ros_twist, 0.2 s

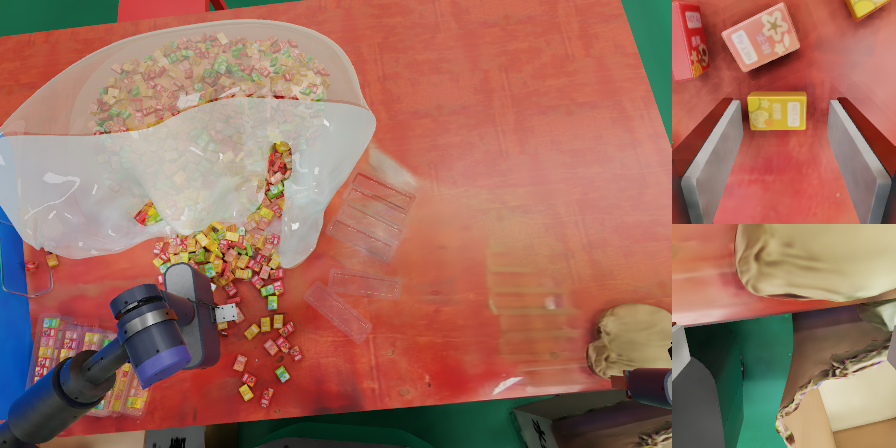R 415 -468 107, 2 0 -100, 2 -100 0, 90. L 469 237 20, 0 0 -100, -96 -29 0, 38. Camera 416 -41 853, 29 8 -95, 6 -100 -7

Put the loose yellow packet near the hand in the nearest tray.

right_twist: {linear: {x: 0.000, y: 0.000, z: 0.000}, angular: {x: 0.00, y: 0.00, z: 0.00}}
right_gripper: {position: 0.090}
left_twist: {linear: {x: 0.001, y: -0.003, z: -0.008}, angular: {x: 0.00, y: 0.00, z: 0.00}}
left_gripper: {position: 0.035}
